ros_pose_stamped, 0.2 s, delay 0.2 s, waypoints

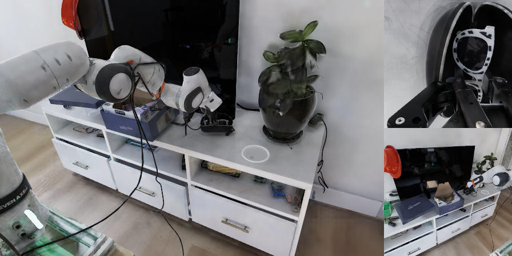R 832 -176 46, 40 -9 -91, 86 39 34, 27. Camera -140 -647 722, 71 45 -54, 49 -87 -7
pose: {position: {x: 0.8322, y: -0.1761, z: 0.0459}, orientation: {x: 0.548, y: 0.809, z: 0.076, w: 0.197}}
gripper: {position: 0.0265}

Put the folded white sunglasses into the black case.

pose: {position: {x: 0.8349, y: -0.1769, z: 0.0491}, orientation: {x: 0.546, y: 0.809, z: 0.079, w: 0.202}}
gripper: {position: 0.0000}
